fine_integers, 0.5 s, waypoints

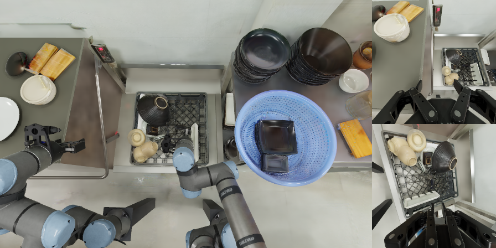R 438 -75 333, 46 -1 -89, 88 -15 46, 24. L 367 358 559, 47 2 -88, 2 -100 -1, 88. Camera 229 -89 1268, 29 1 -96, 2 -100 -1
43761,-7460,33343,21033,18092,5044,2365,36735,35760,55945,-30336,-278,-7564,8756

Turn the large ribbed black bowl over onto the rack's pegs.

51658,-2917,12308,19179,16203,7317,2375,36734,35761,55947,-30336,-279,-7565,8760
